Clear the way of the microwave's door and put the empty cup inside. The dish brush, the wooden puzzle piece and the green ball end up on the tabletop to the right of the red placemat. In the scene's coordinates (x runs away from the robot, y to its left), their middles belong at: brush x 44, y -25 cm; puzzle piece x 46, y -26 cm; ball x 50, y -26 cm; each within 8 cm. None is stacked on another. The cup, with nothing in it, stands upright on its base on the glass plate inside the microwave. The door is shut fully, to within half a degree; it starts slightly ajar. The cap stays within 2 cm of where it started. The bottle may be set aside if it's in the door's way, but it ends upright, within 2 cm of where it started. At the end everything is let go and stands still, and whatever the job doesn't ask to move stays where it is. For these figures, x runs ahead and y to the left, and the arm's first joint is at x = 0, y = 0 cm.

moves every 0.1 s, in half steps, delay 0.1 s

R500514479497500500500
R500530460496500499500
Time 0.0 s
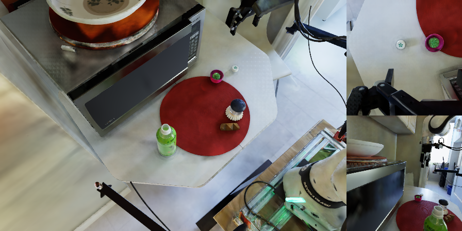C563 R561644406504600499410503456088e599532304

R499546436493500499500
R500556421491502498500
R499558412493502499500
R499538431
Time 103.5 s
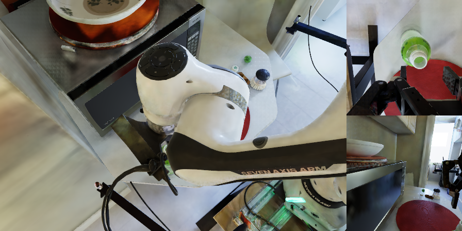C563 R497648302499600501435499576056e600529272

R496500499
hold
hold
hold
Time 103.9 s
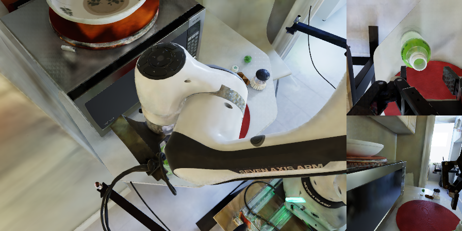C563 R496648302499600500435500576056e599529273

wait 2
R504518501
R506534500
R506544500
R507542501
R509540505
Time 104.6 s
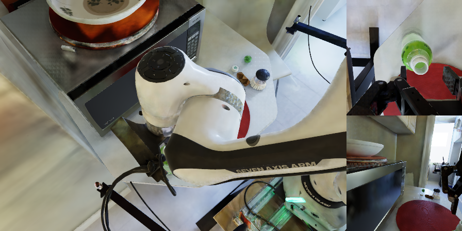C563 R496652301499600498435501576056e598529275

R508534507
R508530509
R508528509507500498500
R508528512507500498500
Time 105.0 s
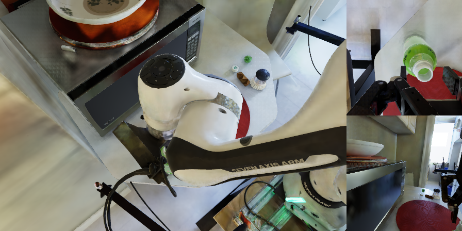C563 R496655300499600497434502576056e596529277

R508528512507502498500
R508526512507502498500
R508520512507502498500
R508514512507502498500
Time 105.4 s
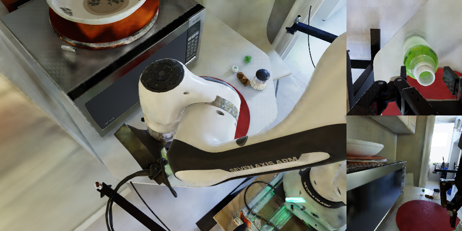C563 R496658301499600497434502575056e594529279

R507508511507502498500
R507506511507502498500
R507506511508502499500
R507506511508502499500
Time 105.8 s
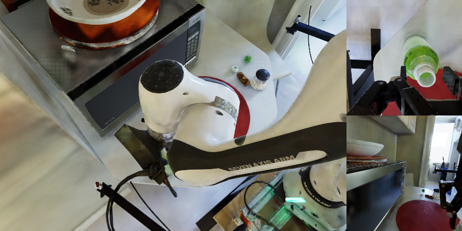C563 R496659301499600498434501575056e594529279

R506506508506502500500
R506504505
R505502504
R503500503
